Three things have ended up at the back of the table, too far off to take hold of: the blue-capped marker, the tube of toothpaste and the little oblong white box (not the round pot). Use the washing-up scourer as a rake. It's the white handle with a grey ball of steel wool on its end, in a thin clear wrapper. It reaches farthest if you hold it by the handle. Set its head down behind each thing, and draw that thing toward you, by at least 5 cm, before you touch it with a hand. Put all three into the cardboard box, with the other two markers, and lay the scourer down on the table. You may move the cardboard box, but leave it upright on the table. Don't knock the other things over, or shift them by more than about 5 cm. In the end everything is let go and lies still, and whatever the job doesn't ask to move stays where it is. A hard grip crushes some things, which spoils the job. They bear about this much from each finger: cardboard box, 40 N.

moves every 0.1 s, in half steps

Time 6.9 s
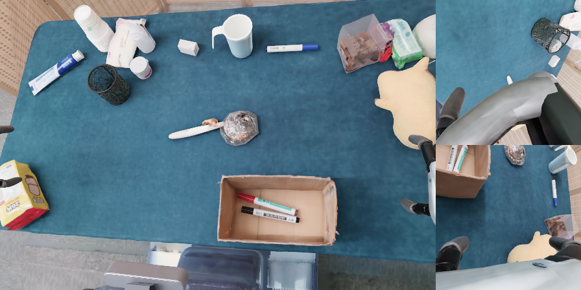C570 R559656284456577546509452587103e569586207 L355655301551577538508452587103e331586231

L521512514494498503488
L543524528488498503488
L559528535484498501485
L557530535484498503490
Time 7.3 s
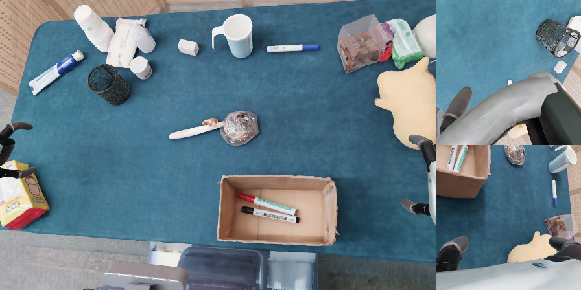C570 R559656284456577546509452587103e569586207 L363660307547582533508459591084e332586235

L559530535484498501500
L561532533486498499489
L563532531486498499488
L565532531484496501500
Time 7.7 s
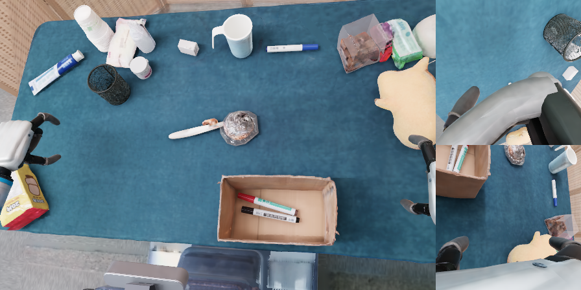C570 R559656284456577546509452587103e569586207 L374667314544586525507469595069e334589243

L544518518490498499500
L546518516492498499489
L548528522488496503489
L569528528486498499500
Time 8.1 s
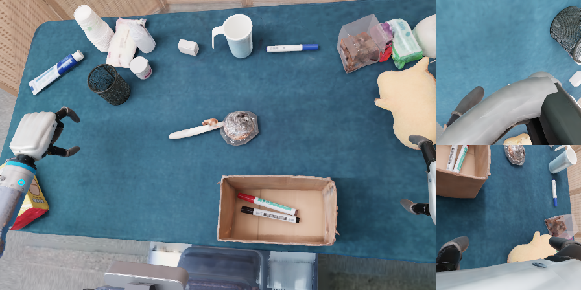C570 R559656284456577546509452587103e569586207 L383672318542589519505477597058e337594251

L544518516492498499500
L545520514492498501489
L550528520490496505489
L570528524488498501500
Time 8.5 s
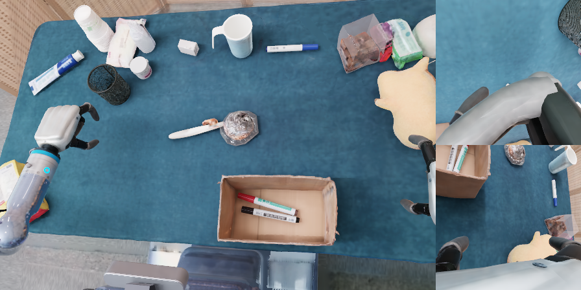C570 R559656284456577546509452587103e569586207 L393677322539591513504484599046e342600260

L543518514494498501500
L541518515494496501500
L550528516490494505500
L570530518490496503500
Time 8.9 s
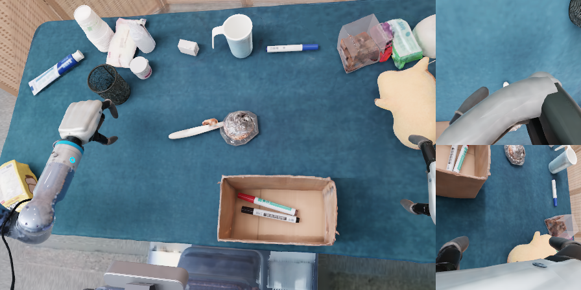C570 R559656284456577546509452587103e569586207 L403682325536593509502490599046e351606268

L543518512494498503500
L539518511494496503500
L549526514493494507500
L571530512490496505500
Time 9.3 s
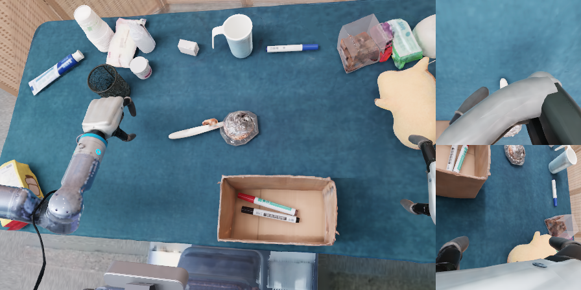C570 R559656284456577546509452587103e569586207 L413687327533594505499495600046e362611275

L545518508494496503500
L541518507496496502500
L551528508495494506500
L571532504493494507500
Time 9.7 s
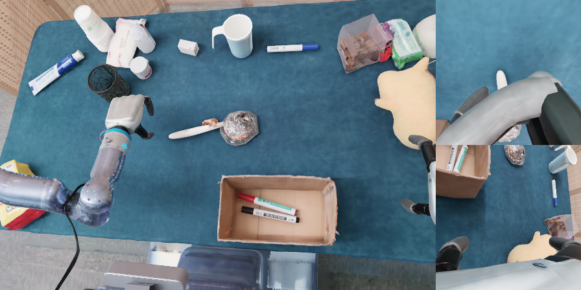C570 R559656284456577546509452587103e569586207 L423692329530596502496499600046e374616278

L544518502496496504500
L542518500498496504500
L546524502497492508500
L560526497495494506500
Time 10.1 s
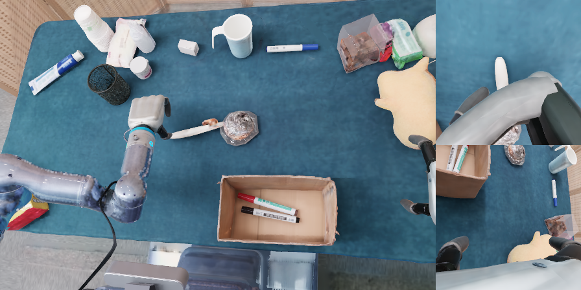C570 R559656284456577546509452587103e569586207 L433696329525597500492502600046e388621280

L544520498497494506500
L530520497501494506500
L524520496501496506500
L520518496501496506500
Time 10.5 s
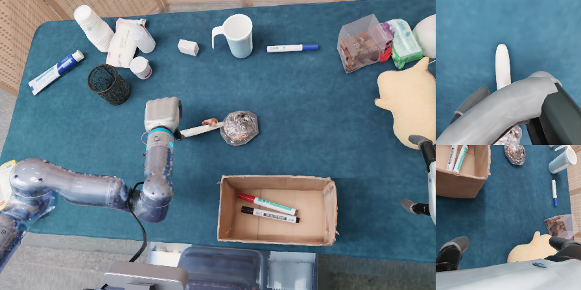C570 R559656284456577546509452587103e569586207 L439700329521598501488502599046e399624278

L516516497e542496498
L514514497500498504500e536492501
L510510499
L512510497502498502500
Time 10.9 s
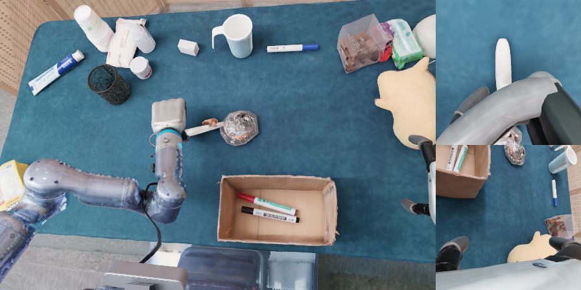C570 R559656284456577546509452587103e569586207 L441703329519598502487501599046e405624277

L512512495500496502500
L512510497500498504500e534494495
L506506499e522492500
hold
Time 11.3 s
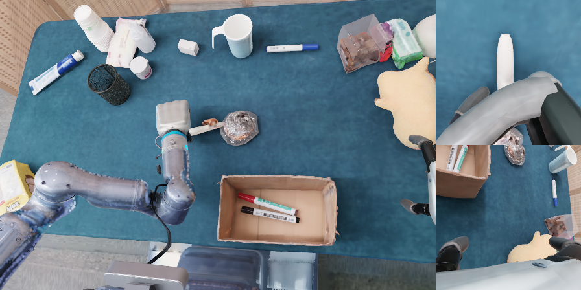C570 R559656284456577546509452587103e569586207 L443704329517598503485500599046e410624276

hold
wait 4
L502504496500498500500
L501508492500496500500
L499508494
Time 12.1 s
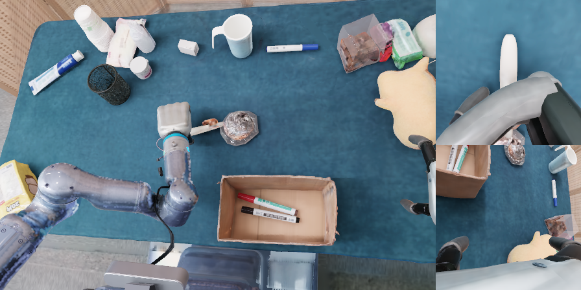C570 R559656284456577546509452587103e569586207 L443706327517599503484500599046e411624276

L498508498500498500493
L498510500500498500493e514492501
L500512500e516490503
L500510502
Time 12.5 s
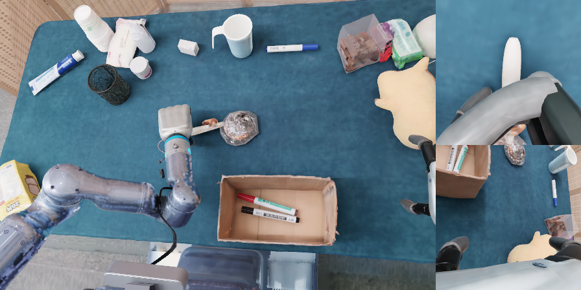C570 R559656284456577546509452587103e569586207 L443708327517599502483500599039e413624275

L498508504
L500510500
L500508500
L500508500
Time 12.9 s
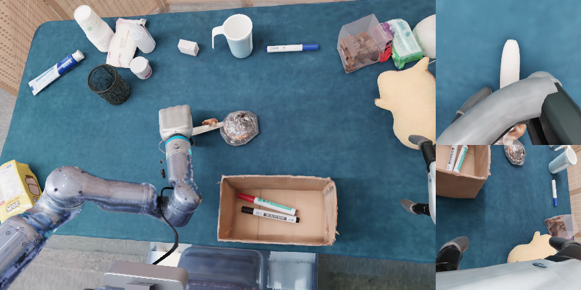C570 R559656284456577546509452587103e569586207 L443710327517599503483500599039e414624275

L500508500e512492501
L500508502e514490501
L500508504
L500500500
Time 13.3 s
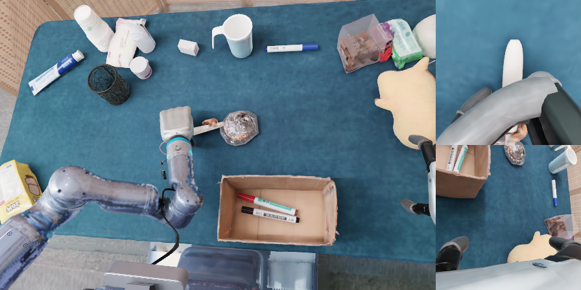C570 R559656284456577546509452587103e569586207 L443710327517599503483500599039e416623275

L500500500
hold
hold
hold
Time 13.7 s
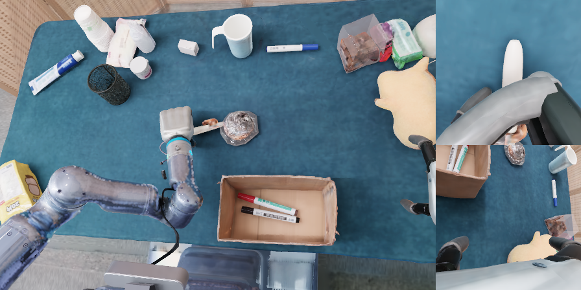C570 R559656284456577546509452587103e569586207 L443710327517599503483500599039e416623274

hold
L498500504500500500488
L497504508500500500488
L497506508500500500486
L498508504500500500491
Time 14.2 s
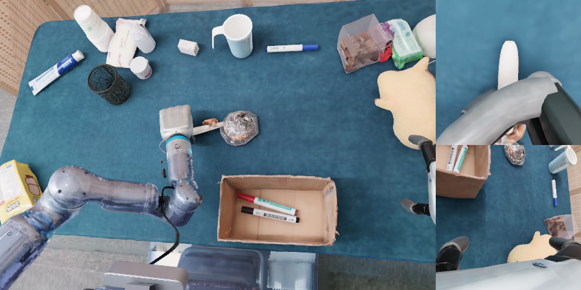C570 R559656284456577546509452587103e569586207 L443711328517598503483500599018e416624274

L500508498500502500484
L500504498500500500487e508494499
L498502498500500500491e508494501
L498502500498500502491
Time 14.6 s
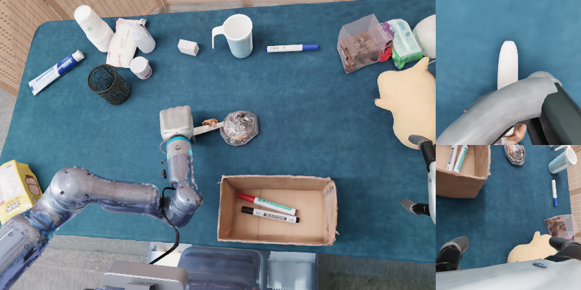C570 R559656284456577546509452587103e569586207 L443711328517598503483500599014e416623274

L500502500498500500491
L500494500
L500486498
L498470502
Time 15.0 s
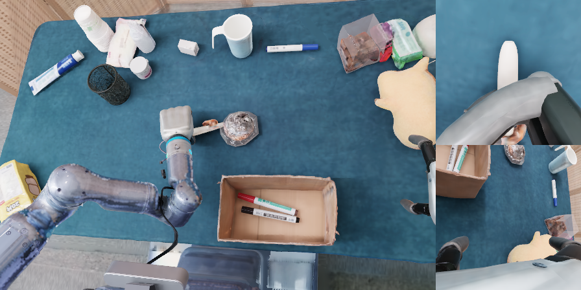C570 R559656284456577546509452587103e569586207 L443710327517598502484501599014e416622275

L498460504
L498472504
L500488504
L498498502
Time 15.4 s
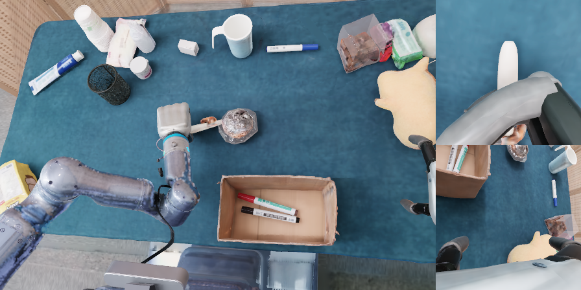C570 R559656284456577546509452587103e569586207 L443706327517598502483501599014e415619277

L498496502
L498496502
L498498504
hold
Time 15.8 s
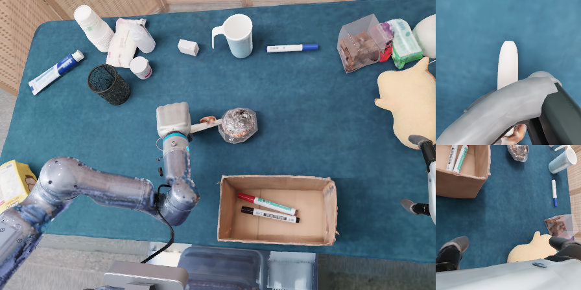C570 R559656284456577546509452587103e569586207 L443705328517598502483501599014e415619278

hold
hold
hold
L496494500500510502491
L490488503500520502491
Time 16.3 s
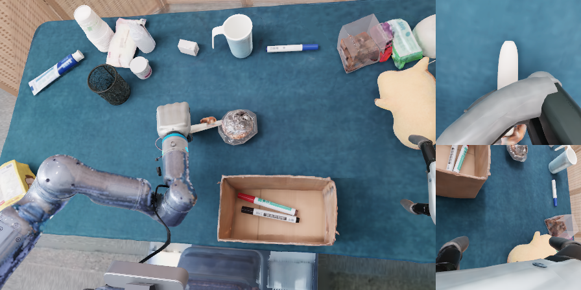C570 R559656284456577546509452587103e569586207 L443705327517599501488501599014e413617279

L483482508498530500491
L481482508498536500491
L480482504498538502491
L482484500496540502491
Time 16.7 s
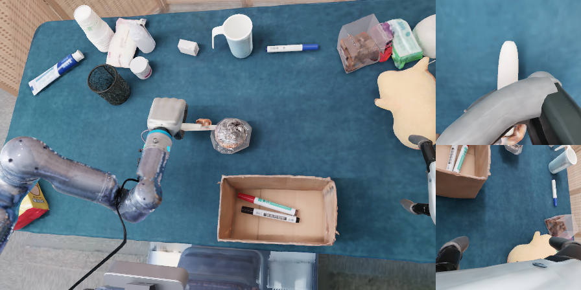C570 R559656284456577546509452587103e569586207 L439701329515599496514502599014e401610285

L484486499496540502491
L484486497498538502491
L487488493498538502491
L489490491498540502491
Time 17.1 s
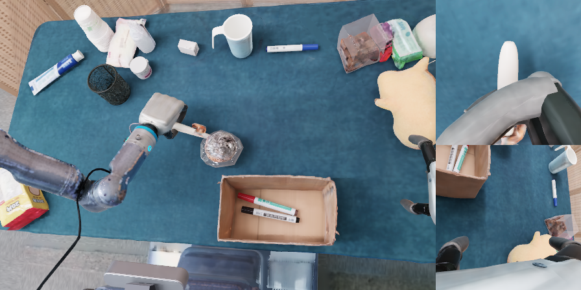C570 R559656284456577546509452587103e569586207 L437698328512599491541504591014e390601287

L491492489496540502491
L491494489496540504491
L493494487498538504491
L495496484498538504491
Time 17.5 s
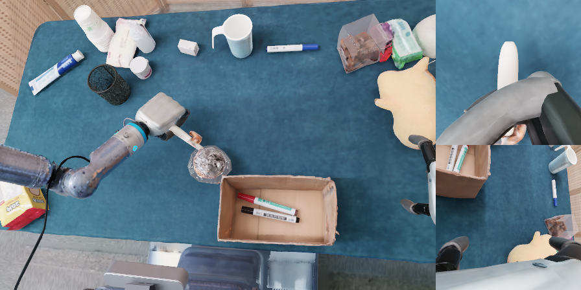C570 R559656284456577546509452587103e569586207 L436697325507599486565506576014e381595287

L494498482498540504491
L494498482498540504491
L496500480499538506491
L500500480501538506491
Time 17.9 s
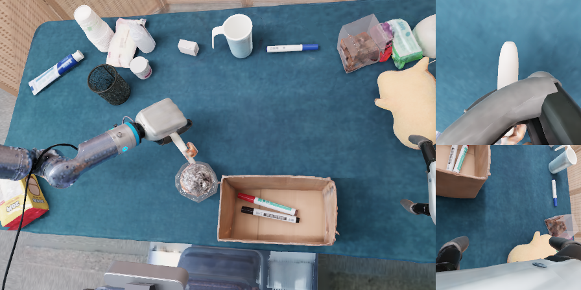C570 R559656284456577546509452587103e569586207 L437696320500599483583509555014e375592285

L504502480500540504491
L502504480500540504491
L502506478503540506491
L504506478504542506491
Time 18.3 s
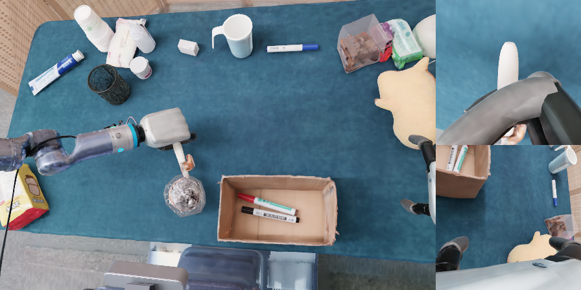C570 R559656284456577546509452587103e569586207 L438697315493598482595512530014e374591285

L508508475504542506491
L512508473504542506491
L513510469502542504491
L513510469500542504491
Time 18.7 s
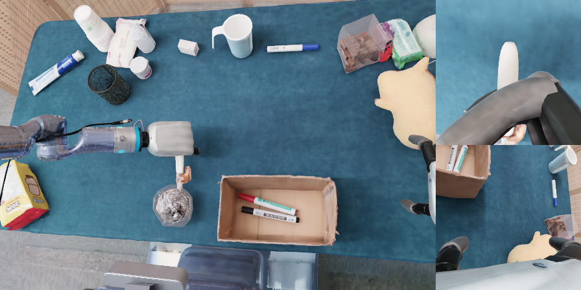C570 R559656284456577546509452587103e569586207 L440699309485598486599515502014e382590287

L513512469500542504491
L515514469502542504491
L515516469500540504491
L513516469500540504491
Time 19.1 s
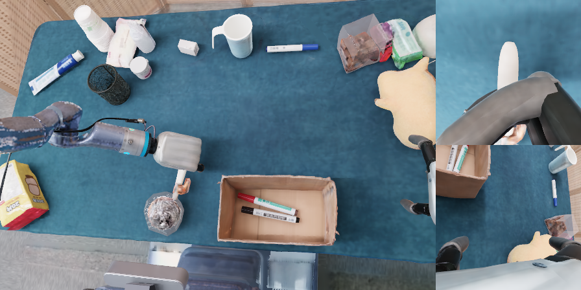C570 R559656284456577546509452587103e569586207 L443702303479597492595518474014e391593288

L512516475500540504491
L510516477500540504491
L509510487500526502491
L505510488500524502491
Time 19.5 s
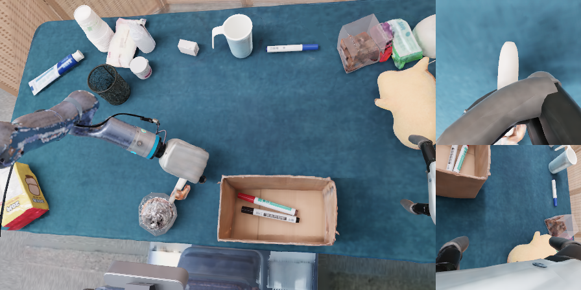C570 R559656284456577546509452587103e569586207 L444705300476597497586520453014e398599288

L503514490500526502491
L503512490500524502491
L501512494500516502491
L502512496500510502491
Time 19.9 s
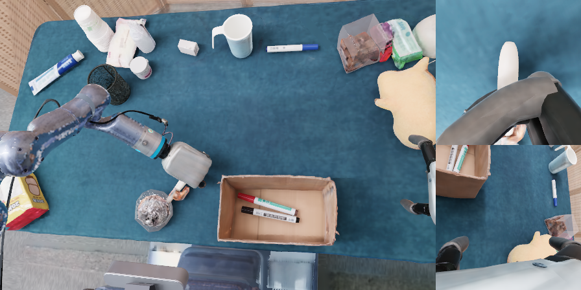C570 R559656284456577546509452587103e569586207 L445707299474597502579522442014e402605286

L502514496500510500491
L500516496498510500491
L498510496
L498504496
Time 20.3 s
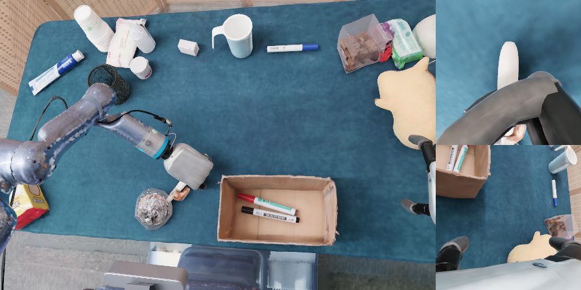C570 R559656284456577546509452587103e569586207 L445709299474597502576522438014e403611284

hold
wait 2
R475502512496492498491 L500500498500500500519
R452504526494484499491 L500498498500500500519
R436504532492478499486 L500496500500500500514
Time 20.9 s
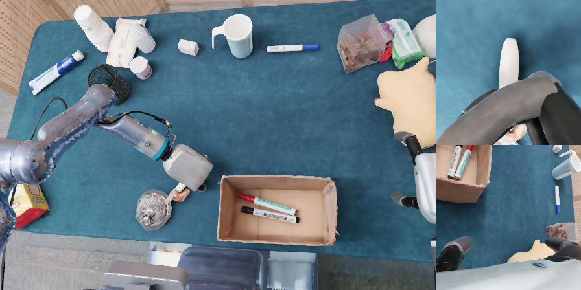C570 R553657287454579541502455589093e569585210 L445709298474596502575522438021e403610285

R434508530490478497491 L500498504500500500505
R434508530490480497500 L502498502
R434510530490480497491 L500484498500500500519
R436510530492478497491 L500470496500500500519
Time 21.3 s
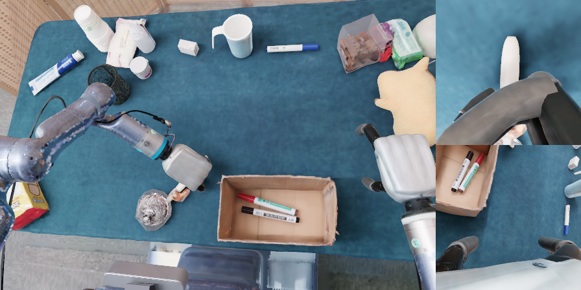C570 R540659293450582528488461591078e569582217 L445707298474596502575522438033e403607285

R434508530492478499500 L502460504500498500510
R459504518494488499500 L502476504
R459506516494488499490 L498480504502490500500
R448514521492482497490 L494476504504482498500
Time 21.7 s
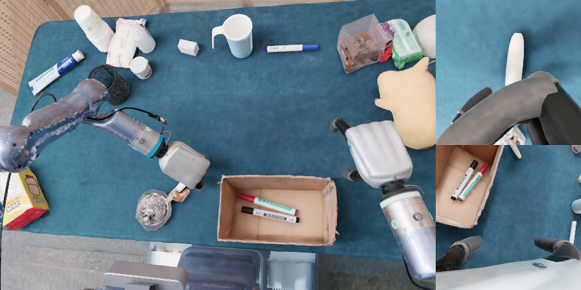C570 R530661297449584518477466591068e568581223 L444702298474597502578522441037e402599287

R430514524492478497500 L492470505502476498500
R457508516496486498500 L494482503500484500500
R457508514494486501491 L488484505502484500500
R445516517492482499491 L483478508504478500500
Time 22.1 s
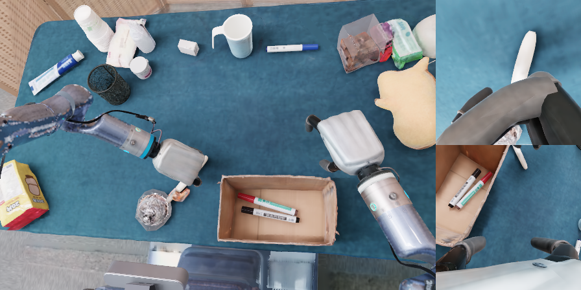C570 R519663301448585508466471589058e566580230 L442698299475597500585522452037e398590288

R427518520492478499500 L475472510502474500500
R457512514496488498500 L484484505500484500500
R459512512496488498491 L481486508502484498500
R445520513492484499491 L473478508504478498500
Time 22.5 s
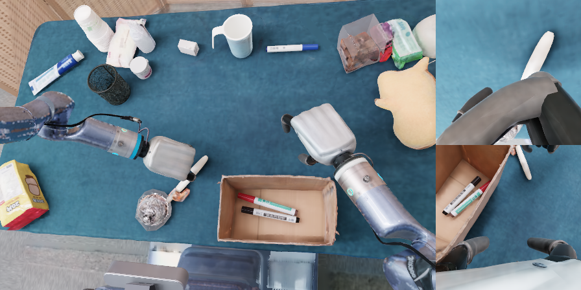C570 R509666303449586498456475586049e564581236 L438694300476597498591522464037e393583288

R429520516490478499500 L465474511502474500500
R459512510494488499500 L480484506500484500500
R459514510496488496500 L477486508500484500500e465484493
R443524509492482499500 L469480511502478498500
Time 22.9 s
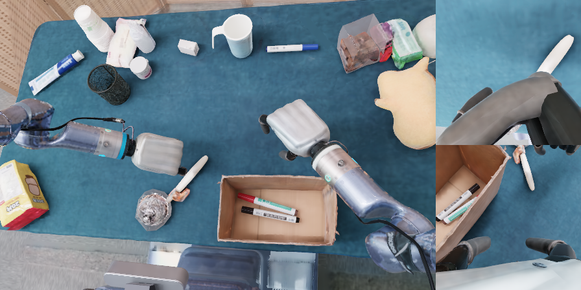C570 R498670306451586488446481582047e561583244 L432690301476597496595522477037e386578287

R427524510492478499500 L459476516504474500500
R458514506496486498500 L476484506502484500500
R458516506496488498500 L475484508502484498500
R446528507494484497500 L465480511502478498500
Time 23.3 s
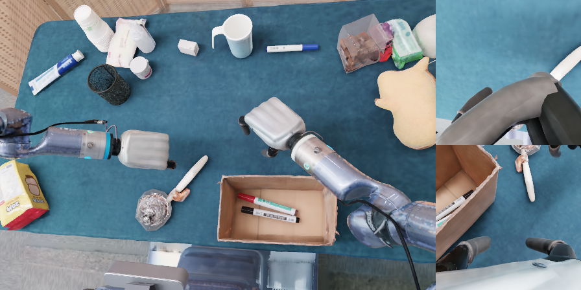C570 R488674307454586479437485576047e556585251 L426686303478597494597521490037e378574284

R428530504492478499500 L455478514502474500500
R458516504496486498500 L474486506500484500500
R460520501496486496500 L475484508500484500500
R446532501494484497500 L465480511502478498500
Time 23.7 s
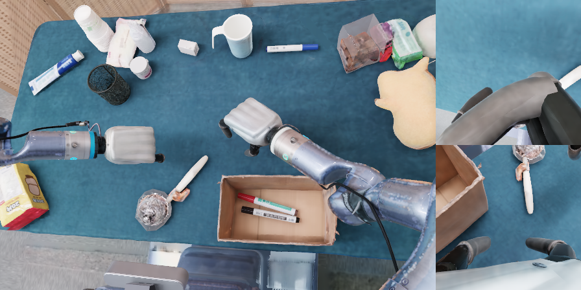C570 R478679308457586471429489570047e550588258 L420683305479598492598521504037e372570281

R432536498494478497500 L453476514504474498500
R460524497494486499500 L472486506502484500500
R464526497496486498500 L475486508502484500500
R452536498494482497500 L465480511502480498500
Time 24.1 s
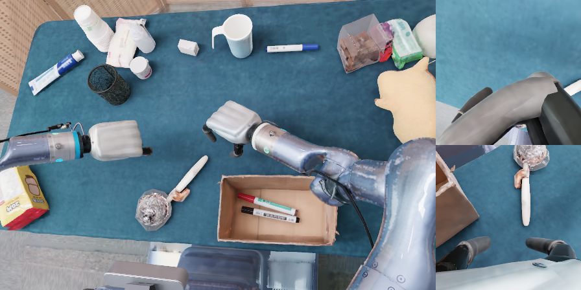C570 R468685308461584462422492562047e542593264 L413679307481598492597520517037e367566277

R435542493494478497500 L451478514502474500500
R461526495498486498500 L471486509502484500500
R465530493496484498500 L470486507500484500500
R458542498494480497500 L463478509502478498500
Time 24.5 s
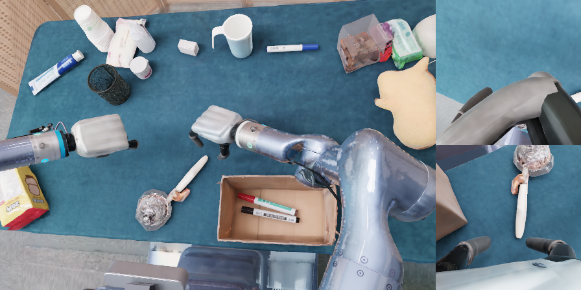C570 R459692308467583454416496554047e531598269 L406676308483598490593519530037e363563273

R445548491496476496500 L453476514504474498500
R457556488494478499500 L447474513504470498500
R473564490494478497500 L441468517504466498500
R487546489498484496500 L459478512502476498500
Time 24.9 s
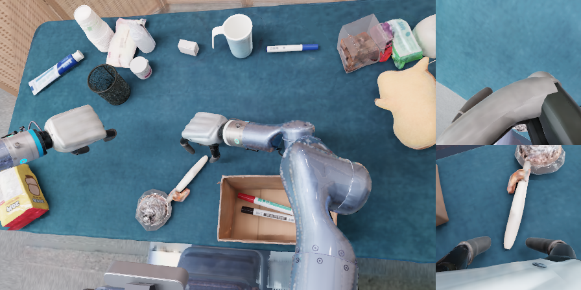C570 R452702308475581447409500543047e518609272 L395671311486598489585518549037e358559267

R491518487500492500500 L459478512502478500500
R498504496 L447472513504470500500
L455478512504476500500
L457480510502476498500
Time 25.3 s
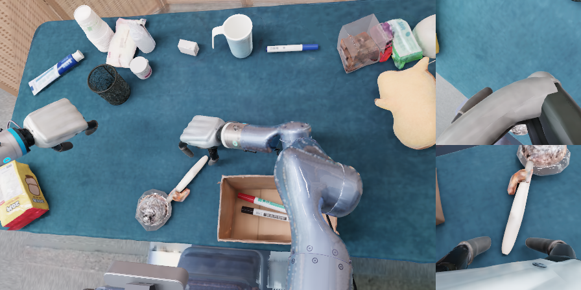C570 R451704307475581447409499541047e516611271 L386666313488599489576516563037e356555263

L447472515502470498500
L457478512502476498500
L457480510502476500500
L447474513504470498500
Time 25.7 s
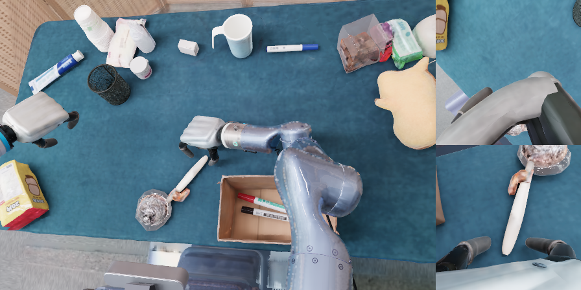C570 R451704307475581446409499541047e516611271 L377661316491599489563514576037e356552259

L457480512504478500500
L462482507502480500500
L461478509502476498500
L457478512502476498500
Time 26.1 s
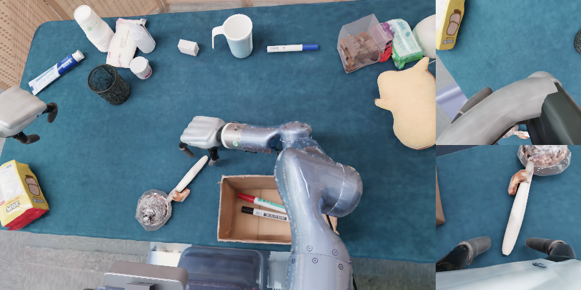C570 R451704307475581446409499541047e516611271 L368657318494599489550512586037e356549256

L476488506502486500500
L480490506502490500500
L480490506502488498500
L476488506502488500500
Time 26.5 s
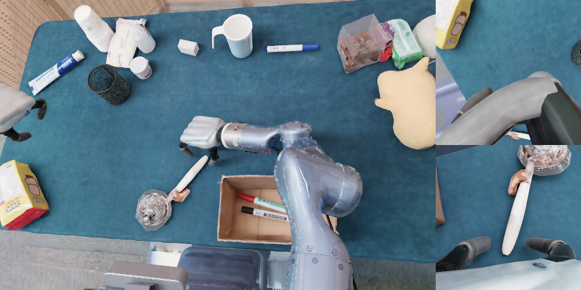C570 R451704307475581446409499541047e516611271 L364655319496599490543511590037e356548254

L480490504500490500500
L486492503500492500500
L486494505500492500500
L486494503500494500500
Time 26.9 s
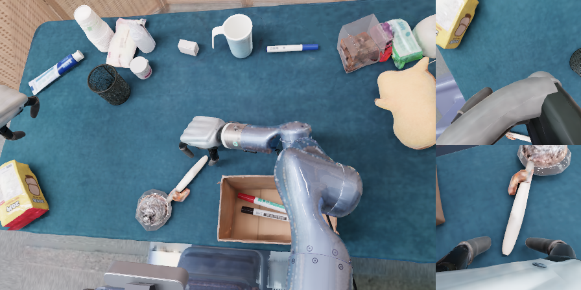C570 R451704307475581446409499541047e516611271 L362654319496599490538511592037e357547253

L486492503502494500500
L488494505502494502500
L492496503
hold
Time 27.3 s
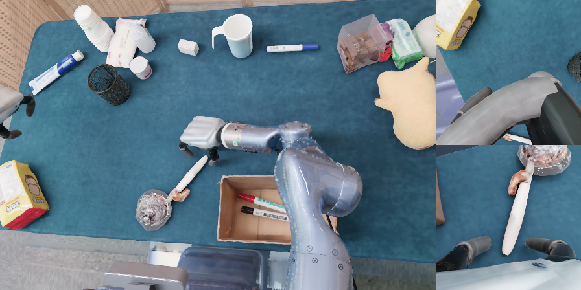C570 R451704307475581446409499541046e516611271 L360653320496599491535510593037e357546253

hold
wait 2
R500504500
R498510498
R498512496
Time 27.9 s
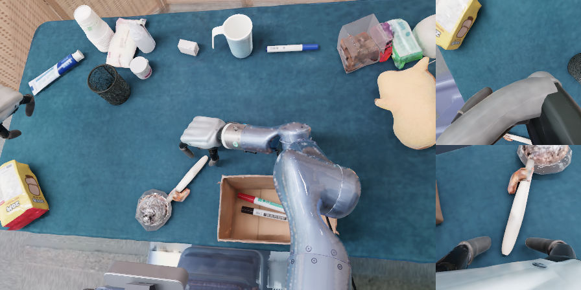C570 R451705307475581446409499541046e516612271 L360653320496599491535510593037e357546253

R498512496500500500493
R500514500500500500493
R500512500
R500512498
